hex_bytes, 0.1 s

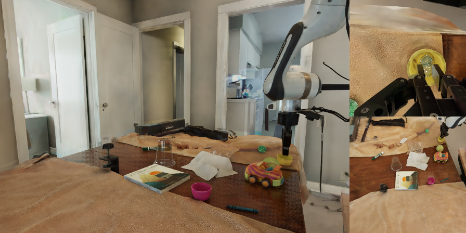R 461 251 811, 0 100 0, -44 0 -90, 19. Camera 315, 0 12 99, 100 1 0

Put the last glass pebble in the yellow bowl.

7F97FD81E800800800FF4
